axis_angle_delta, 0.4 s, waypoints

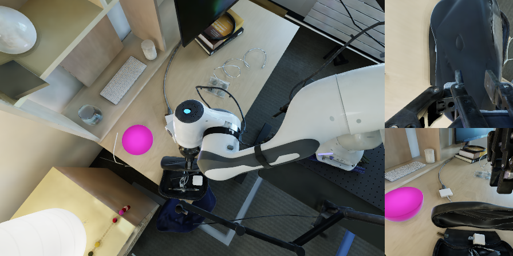R 500 403 210, -15 25 -96, -44 85 29, 29. Camera 476 444 967, 11 -20 -97, -86 -52 1

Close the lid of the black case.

position: 0.6 -1.0 -1.3; rotation: 0.92 0.38 -0.03 10.0; gripper: 0.1
